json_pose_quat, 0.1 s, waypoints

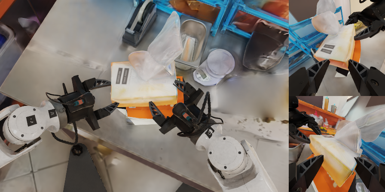R 411 -45 203, 65 70 -30, 76 -58 28, 70. L 394 90 194, 58 -66 -47, -81 -51 -28, 55. Camera 110 -39 1028, 33 5 -94, 14 -99 0
{"right": {"position": [0.411, -0.045, 0.203], "rotation": [0.152, -0.683, -0.430, -0.571], "gripper": 0.070}, "left": {"position": [0.394, 0.090, 0.194], "rotation": [0.133, 0.715, -0.475, 0.496], "gripper": 0.055}}

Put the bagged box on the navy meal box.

{"right": {"position": [0.409, -0.065, 0.196], "rotation": [0.138, -0.689, -0.424, -0.571], "gripper": 0.068}, "left": {"position": [0.395, 0.061, 0.198], "rotation": [0.150, 0.697, -0.481, 0.511], "gripper": 0.054}}
